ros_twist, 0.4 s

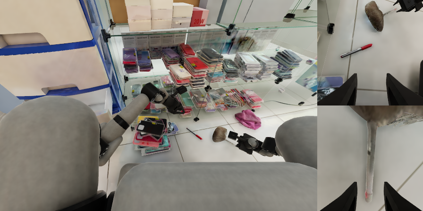R 383 -452 33, 38 -3 -93, 79 -50 34, 30. L 478 -69 256, 0 -74 -67, -92 -26 29, 33. Base. Camera 66 60 727, 69 0 -72, 0 -100 0

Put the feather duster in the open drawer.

right_twist: {linear: {x: 0.007, y: 0.005, z: -0.028}, angular: {x: 0.00, y: -0.01, z: 0.01}}
right_gripper: {position: 0.030}
left_twist: {linear: {x: 0.000, y: 0.000, z: 0.000}, angular: {x: 0.00, y: 0.00, z: 0.00}}
left_gripper: {position: 0.034}
cmd_vel: {linear: {x: 0.000, y: 0.000}, angular: {z: 0.000}}
